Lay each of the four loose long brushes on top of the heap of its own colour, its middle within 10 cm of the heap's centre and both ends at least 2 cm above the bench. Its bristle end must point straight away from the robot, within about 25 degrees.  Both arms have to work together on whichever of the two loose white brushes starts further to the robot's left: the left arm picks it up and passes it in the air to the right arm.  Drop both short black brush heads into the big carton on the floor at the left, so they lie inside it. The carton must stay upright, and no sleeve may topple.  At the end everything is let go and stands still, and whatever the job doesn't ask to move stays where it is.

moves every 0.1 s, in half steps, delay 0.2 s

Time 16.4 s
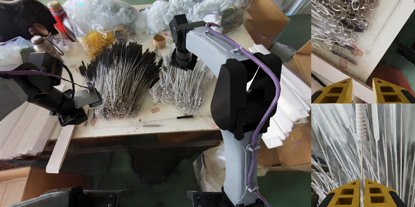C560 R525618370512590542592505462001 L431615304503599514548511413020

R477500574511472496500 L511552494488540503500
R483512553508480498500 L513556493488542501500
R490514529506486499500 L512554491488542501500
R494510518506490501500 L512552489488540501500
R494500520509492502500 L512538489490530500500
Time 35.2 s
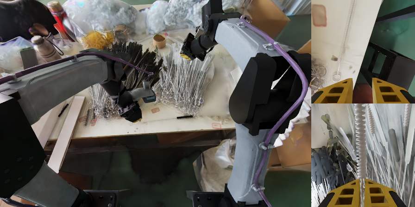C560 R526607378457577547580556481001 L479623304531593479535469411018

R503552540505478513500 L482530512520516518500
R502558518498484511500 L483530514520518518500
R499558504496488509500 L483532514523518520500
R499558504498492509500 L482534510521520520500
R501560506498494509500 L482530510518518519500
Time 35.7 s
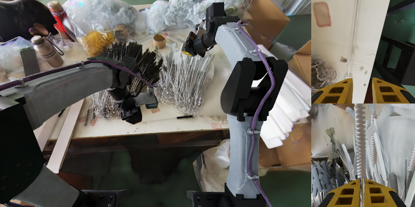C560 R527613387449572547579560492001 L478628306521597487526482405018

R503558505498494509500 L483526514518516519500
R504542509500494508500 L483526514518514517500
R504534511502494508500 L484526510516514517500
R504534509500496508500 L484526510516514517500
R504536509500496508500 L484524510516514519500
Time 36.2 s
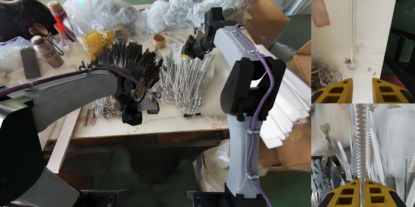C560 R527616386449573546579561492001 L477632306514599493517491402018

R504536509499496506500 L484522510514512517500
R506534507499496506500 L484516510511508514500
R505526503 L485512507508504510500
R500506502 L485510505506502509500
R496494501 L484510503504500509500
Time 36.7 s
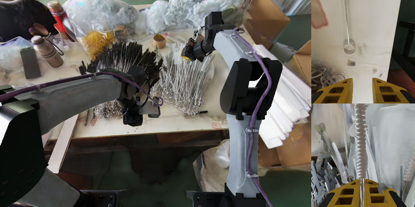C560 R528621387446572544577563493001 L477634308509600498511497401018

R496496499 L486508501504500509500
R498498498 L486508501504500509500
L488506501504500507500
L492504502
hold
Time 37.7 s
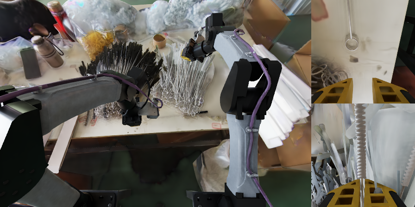C560 R528620388445570545577564494001 L474636308504600501510500401018

R500498498498500498514 L559498518
R500498498498502498511 L562498521
R512472487500502492500 L565504525
R522446477503504485500 L555516519491492504500
R529432471504506481500 L551516518489492504500
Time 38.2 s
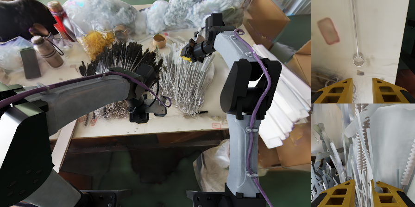C560 R528621387445571544577564494014 L484633311507600505506505400018

R535418454506508472526 L532516507489492504500
R541406444513508465526 L509516496489492506500
R540414446513508465514 L494516493487492507500
R543422444516510462500 L494518493489492506500
R547436441515510458500 L495516495489494506500
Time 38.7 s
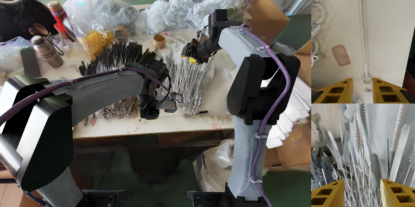C560 R532613378455578544584553491039 L491633314507600505506504400018

R541452444514510462500 L495518497491494504500
R538444449518508459500 L495516497491494504500
R536438449522508459500 L495510497495496503500
R533440452522508460500
R536436449522508459500
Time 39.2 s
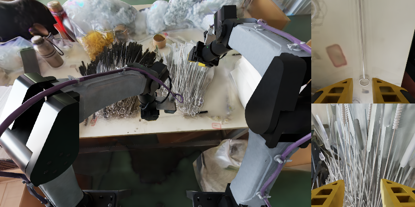C560 R538609363473585546593535489039 L491636313505600501508500400018

R539438455522508460500
R539444455520508461500
R531452473518508470500
R528456480519508473500
R525458482517508476500
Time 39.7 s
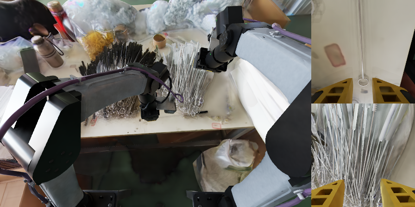C560 R543603352490586550598518489039 L491635313505600501509500400018

R524462477515506476500
R522456481516506478500
R519456486516506480500
R518460488517506482500
R516462490515506483500
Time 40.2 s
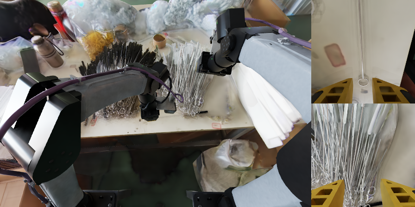C560 R545602347498586552599509488039 L491635313505600501509500400018

R516462488515506484500
R516462490515506484500
R515464493514506487500
R512464499514504489500
R509466502512504491500
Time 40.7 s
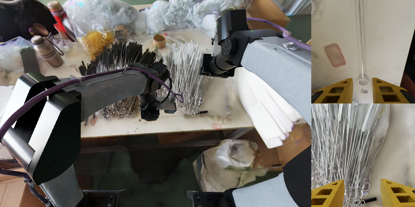C560 R546601344503585553599504487039 L491635313505600501509500400018

R509468502512504491500
R509468502512504491500
R509468502513504493500
R507472503513504493500
R505482503509504496500
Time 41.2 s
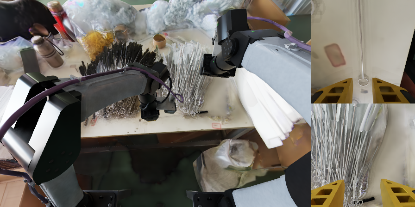C560 R547599344505584554599502487039 L491635313505600501509500400018

R503494503
hold
R500504502
R500504500
R500506500
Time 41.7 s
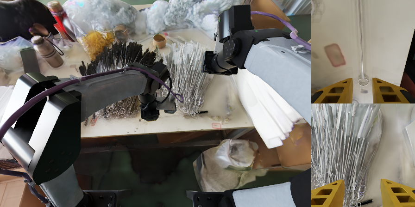C560 R548596344508581558599500485039 L491635313505600501509500400018

R500504500
R498504500
R498504500
R500504500
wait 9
L502512500500498500500
L502522500500496500500
L502530500500494500500
L500530498500494500500
L495532495
L494532493
L494534493
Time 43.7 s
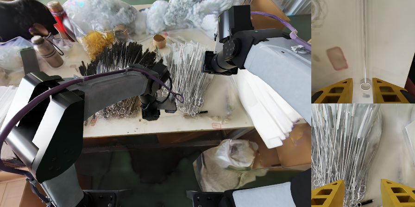C560 R548596344508581558599501485039 L491637314505600502510501401018

L494532493
L494530493
L494528493
L494526491
L494526489
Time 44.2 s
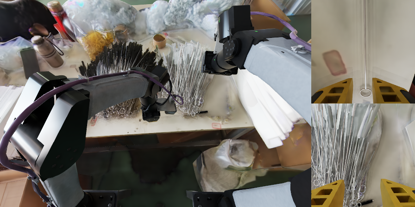C560 R548596344508581558599501485039 L492640315506600502511502401018

L494522491
L494520491
L494518491
L494518489
L492518490
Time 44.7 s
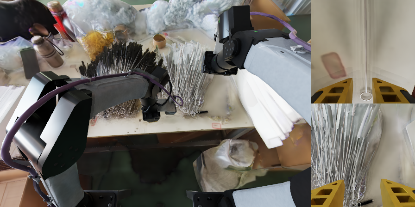C560 R548596344508581558599501485039 L492641315506600502511502401018

L492514491
L497508497
hold
hold
hold
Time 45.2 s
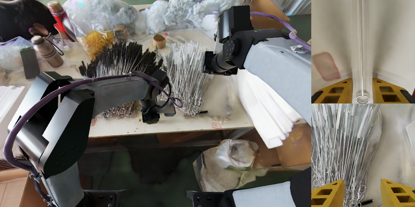C560 R548596344508581558599501485039 L491643313505600501512500401018

hold
L498500498498500500482
L498500498498500500482
L500500498498500500494
hold
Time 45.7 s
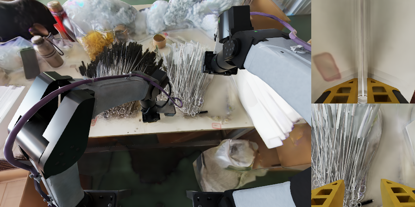C560 R548596344508581558599501485039 L491643314505600501512501401001

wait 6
L499498494500508500500
L498496490500514500500
L497492484500520500500
L495490478500526500500
L495472477498524500500
L495452475498520500500
L490422480500508500500
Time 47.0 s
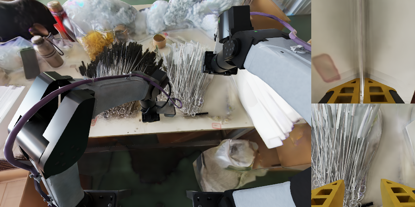C560 R548597344508581558599501485039 L491643313505600501506500400001

L487392488504496499500
L481386506510480498500
L474394520516464497500
L458418523514454497500
L443436531514446499500
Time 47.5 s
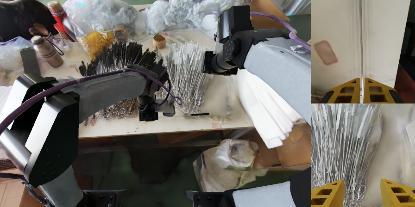C560 R548597344508581558599501485039 L489633311504600500509499400001

L435444539516444499500
L435446541518444498500
L437448538518444498500
L436452536518444498500
L434456537518444498500
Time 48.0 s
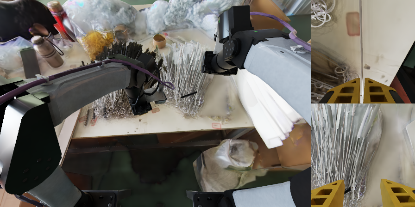C560 R548597344508581558599501485039 L479627316504600504541502409001

L434456537520444496500
L434458537520444496500
L435458539522444495500
L437456542523444493500
L438456544525444493500
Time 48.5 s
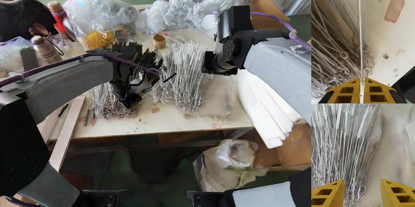C560 R548597344508581558599501485039 L468624321503600508569504427001

L438456546527444492500
L439454548527444492500
L439454550529444492500
L438454552529444492500
L438452552531444491500
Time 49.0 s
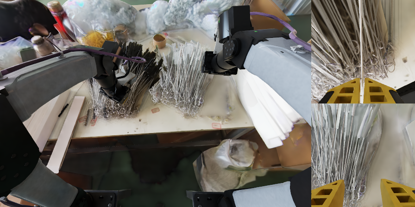C560 R548597344508581558599501485039 L458623326503599513589503454001

L436452555531444491500
L438460554529452492500
L444468553529460494500
L447474548527468494500
L458476542524476497500
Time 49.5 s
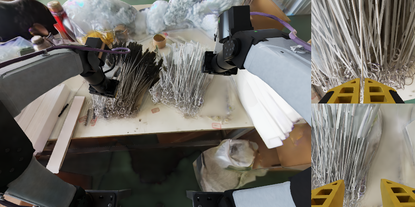C560 R548597344508581558599501485039 L447622331502598519598501483001

L472488533520484498500
L483494526518490500500
L489500523516494501500
L489502523515496501500
L487502525515496501500
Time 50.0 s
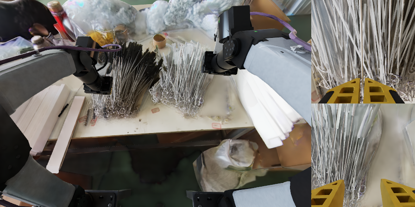C560 R548597344508581558599501485039 L443623334502597523600500492001

L487506523515496501500
L486510521513496501500
L486506519513496501500
L486498521513496501500
L486492521513496501500
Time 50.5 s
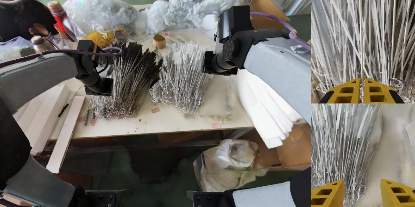C560 R548597344508581558599501485039 L443625334502597524600500492001

L488492521513496501500
L488492519513496501500
L488492519513496501500
L489492517511498502500
L491490514509498502500
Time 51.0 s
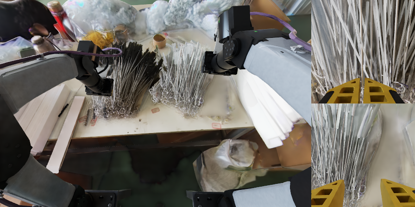C560 R548597344508581558599501485039 L443626335502597526600500493001

L496490509506498501500
L499492504
L500492500
L500492498
L500494498
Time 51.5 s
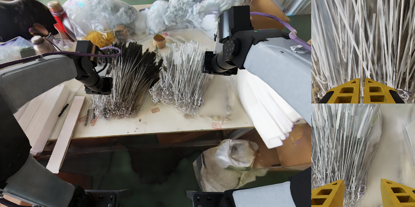C560 R548597344508581558599501485039 L442626337502596529600500494001

L500494498
L500492498
L500492500
L500492500
L500494500
L500496500
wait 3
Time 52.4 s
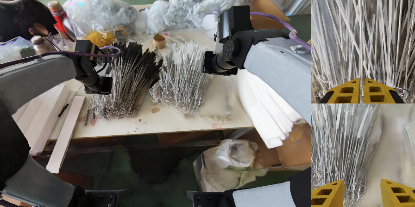C560 R548597344508581558599501485039 L442625337502596529600500494001

L500500498500500500514
L500500498500500500514
L500500498500500500511
hold
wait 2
L480476500498504500500
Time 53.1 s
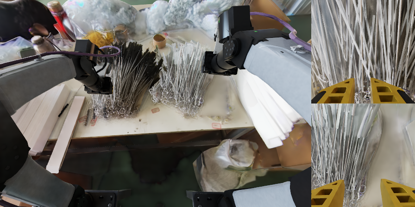C560 R548597344508581558599501485039 L442625337502596530600500494014

L460452503498508500500
L439458519496512501500
L430470537498518502500
L445494538496522499500
L451530537489526496500
L455550536483528496500
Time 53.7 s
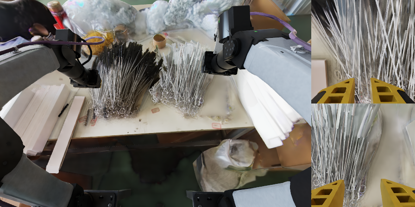C560 R548597344508581558599501485039 L428615342498594533600504495014

L459550535485526495500
L455542540489526494500
L454538543490528492500
L456538542490526492500
L453546541490526492500
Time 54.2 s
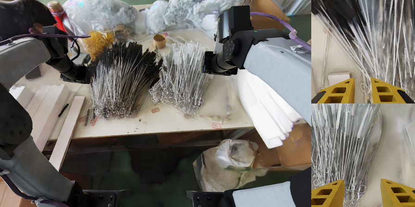C560 R548597344508581558599501485039 L415620350499596529599505486014

L460550533488526490500
L467550529488526490500
L483546518488522490500
L494550510489520488500
L503554505489518488500
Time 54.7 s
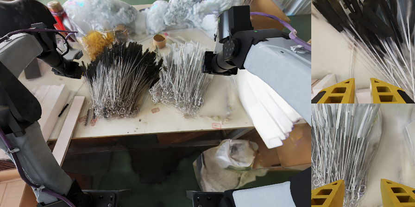C560 R548597344508581558599501485039 L402624359500596528597507479014

L504558509491516488500
L504558507492514490500
L506554507492512490500
L506548507494512489500
L506546509494510489500
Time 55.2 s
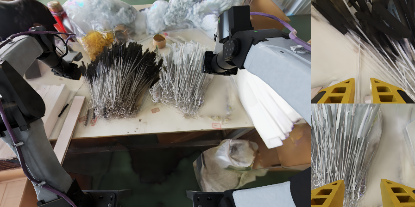C560 R548597344508581558599501485039 L400628360501597525596505474014

L506546507494510489500
L506548507494510489500
L509546502494510489500
L513542501494510489500
L515536501494510489500
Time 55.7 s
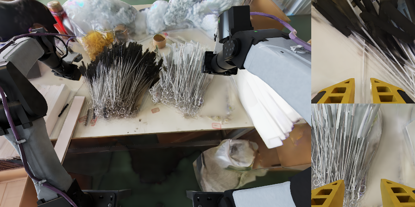C560 R548597344508581558599501485039 L398631362501597525596506473014

L516536501494508489500
L516536501494508489500
L516538501494508489500
L514534499494508489500
L511522496494506493500
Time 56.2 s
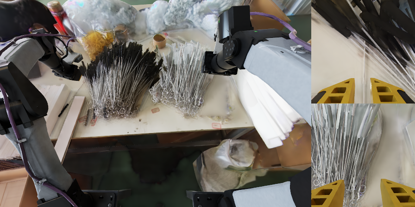C560 R548597344508581558599501485039 L398632362503597525596504471014

L506504499
L502494500
L498494502
hold
hold
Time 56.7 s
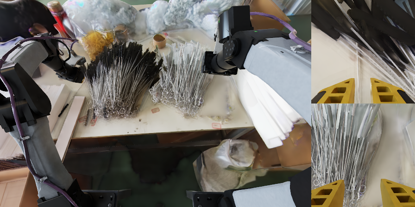C560 R548597344508581558599501485039 L400635362507597522595500468014

L489510498496496501500
L484518499492496502500
L483520497493496504500
L488530492491496504500
L494530489489498504500
L494532491489498504500
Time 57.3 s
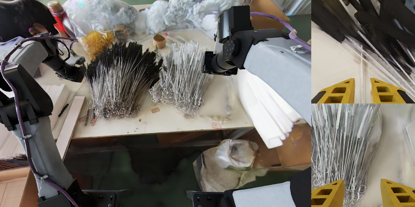C560 R548597344508581558599501485039 L398637363507597521595500469014

L492532493489498506500
L494530491489498506500
L492522493491498508500
L493518495493498508500
L493514495493498508500
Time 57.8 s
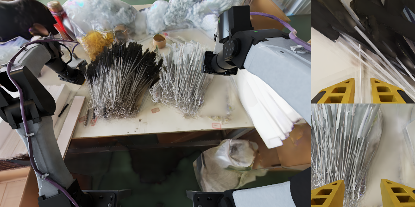C560 R548597344508581558599501485039 L398641362508598518595497469014

L493512495493498508500
L493514495494498510500
L495514495494498510500
L494514493493498508500
L495514495493498508500
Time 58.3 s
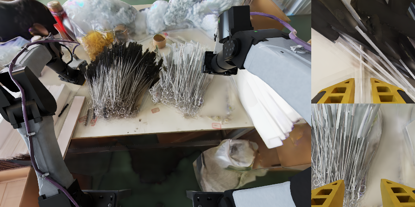C560 R548597344508581558599501485039 L398642362508598517595498469014

L497514495493498508500
L497514495493498508500
L497512495493498508500
L497510495495498505500
L497506497
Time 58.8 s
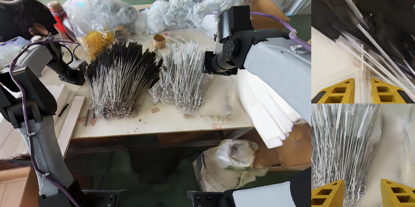C560 R548597344508581558599501485039 L397642362506599516595499470014

hold
hold
hold
hold
L502500502500500500486
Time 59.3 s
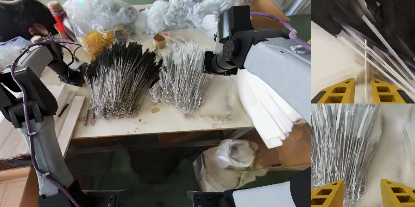C560 R548597344508581558599501485039 L396643361504599514595500470014

L502500502500500500486
hold
hold
hold
hold
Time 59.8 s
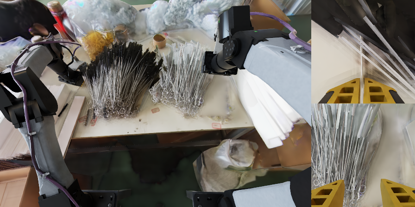C560 R548597344508581558599501485039 L396643361504599514596500471001

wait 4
L501494494498494500500
L499488488494488501500
L490474472490480502500
L479458458488474503500
L473440442493472504500
L472420428493470504500
L477394429500472502500
